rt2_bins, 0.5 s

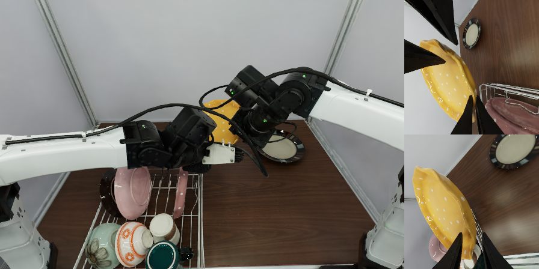R 275 -98 289, 57 18 -80, -43 -77 -47, 31. L 250 -11 258, 68 -44 -59, -62 8 -78, 5. Camera -170 11 657, 77 0 -63, -1 -100 -1

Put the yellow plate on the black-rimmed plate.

0 128 128 128 128 128 129 255 128 128 128 128 128 128 255
